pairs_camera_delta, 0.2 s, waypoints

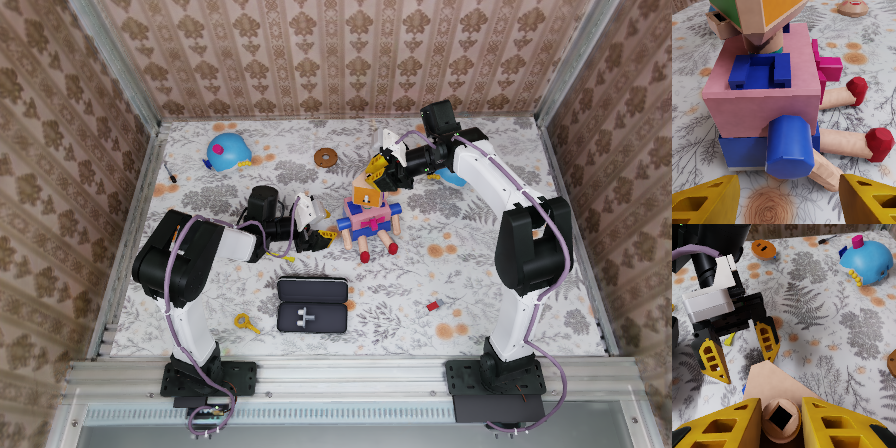R 77 -105 919, -86 22 46, 6 -85 52, 20. L -17 3 1013, 90 -7 44, 29 83 -47, 49. Camera 958, -3 -49 -87

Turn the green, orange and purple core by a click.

R: rotation rx=+0.0 ry=+0.1 rz=+0.0 grip=-20 | L: position x=+11 y=-1 z=+6 rotation rx=-0.3 ry=+0.2 rz=-0.3
